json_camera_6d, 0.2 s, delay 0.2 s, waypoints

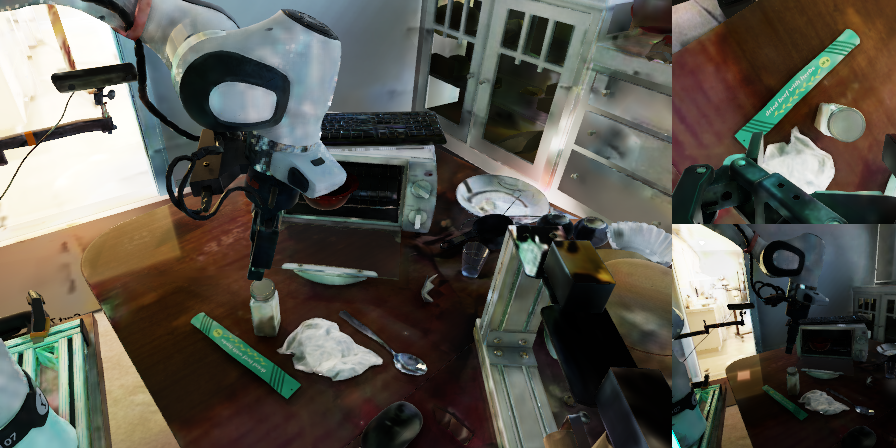R -120 50 699, -28 78 56, -11 -61 79, 88. Camera 678, 0 -80 -60
{"arm": {"position": [-0.120, 0.050, 0.699], "rotation": [-0.955, -0.157, -0.253, -0.110, -0.606, 0.788], "gripper": 0.088}}

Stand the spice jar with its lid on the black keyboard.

{"arm": {"position": [-0.095, 0.099, 0.796], "rotation": [-0.888, -0.414, -0.202, 0.098, -0.599, 0.795], "gripper": 0.088}}
